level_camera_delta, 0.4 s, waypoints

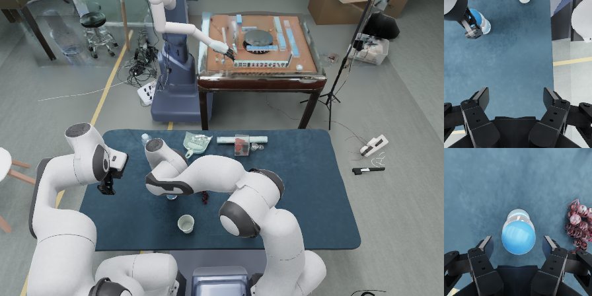R -250 1104 543, -1 100 1, 92 1 38, 66. L -406 899 439, 1 100 -3, -11 -3 -99, 72. Camera 1256, 1 83 56, 100 -1 0

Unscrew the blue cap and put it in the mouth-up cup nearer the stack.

R500501500500501500464 L500500500500500500501
